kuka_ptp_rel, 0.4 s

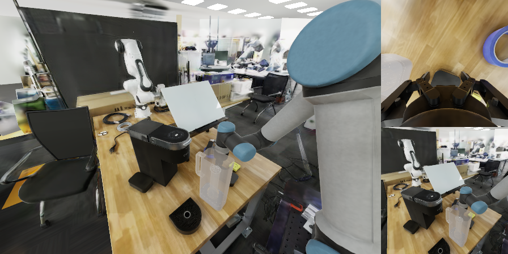R joints -205 -64 127 -155 -88 -47, 487 -66 29, 5 2 -100, 37 -93 0, 85. Camera 241 422 620, 59 -64 -50, -74 -67 -1

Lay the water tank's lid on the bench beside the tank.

PTP_REL {A1 -0.93, A2 -8.00, A3 -1.94, A4 9.99, A5 0.04, A6 -0.91}
GRIP(85.0)
